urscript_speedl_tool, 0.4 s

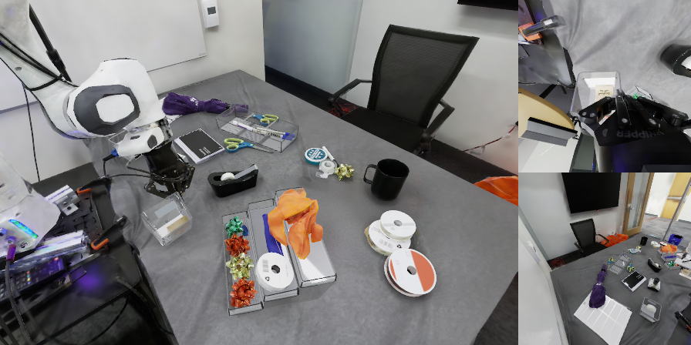R -227 495 449, 18 95 -27, 77 3 63, 3. Camera 603, -3 67 75, 100 5 0

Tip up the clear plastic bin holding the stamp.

speedl(in_tool([-0.041, -0.009, 0.064, 0.18, -0.61, 0.36]), a=5)
rq_move(254)
